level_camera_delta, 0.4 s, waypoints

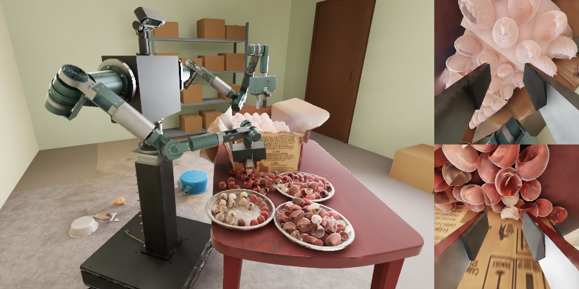R 164 509 1084, 16 87 47, -99 14 8, 43. L 238 251 1296, 0 100 0, -82 0 -57, 40. Camera 578, 0 34 94, 100 0 0

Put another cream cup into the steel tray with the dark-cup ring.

R505519516499499499499 L500500500500500500499
